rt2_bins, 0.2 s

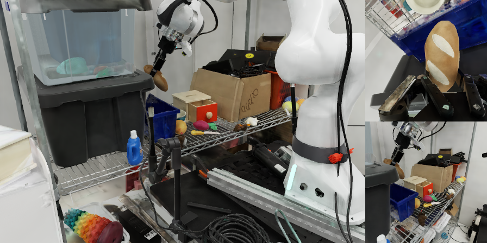R 790 62 271, 33 38 -86, -86 50 -11, 50. Camera -428 650 569, 80 -48 -37, -52 -85 -1

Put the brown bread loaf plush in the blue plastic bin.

0 136 133 124 136 127 125 227
